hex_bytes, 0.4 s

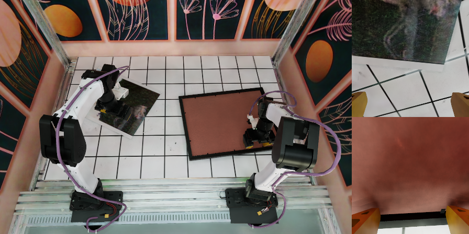R 359 924 391, 6 98 -17, 99 -4 12, 62. L -252 823 488, 1 100 5, 93 1 -36, 78. Camera 948, 0 87 50, 100 0 0

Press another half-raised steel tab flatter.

82D80580981B7F9738558800800800800800800251
